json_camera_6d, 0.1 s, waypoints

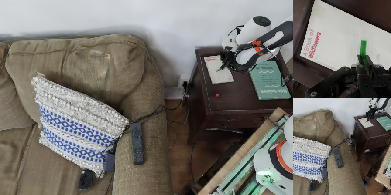R 424 -168 1126, -10 40 91, 52 80 -30, 7. Camera 965, 0 -47 -88
{"arm": {"position": [0.424, -0.168, 1.126], "rotation": [0.849, -0.440, 0.293, 0.519, 0.801, -0.298], "gripper": 0.007}}

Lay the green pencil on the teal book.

{"arm": {"position": [0.444, -0.171, 1.110], "rotation": [0.956, -0.231, 0.183, 0.280, 0.907, -0.315], "gripper": 0.000}}
